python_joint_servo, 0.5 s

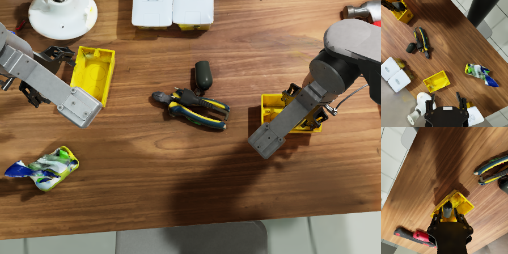R joints 109 46 -130 -104 14 8 62, 382 -197 39, 0 0 -100, 74 67 0, 38. L joints -108 64 112 -107 -8 5 -73, 411 240 125, 13 -11 -99, -80 57 -17, 70. Camera 153 -4 850, 24 1 -97, 2 -100 -1
right.servo_j([1.908, 0.797, -2.267, -1.815, 0.236, 0.134, 1.083])
right.gripper.move(0.038)
left.servo_j([-1.888, 1.116, 1.954, -1.866, -0.143, 0.087, -1.276])
left.gripper.move(0.070)

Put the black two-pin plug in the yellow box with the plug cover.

right.servo_j([1.959, 0.824, -2.242, -1.835, 0.268, 0.148, 1.136])
right.gripper.move(0.037)
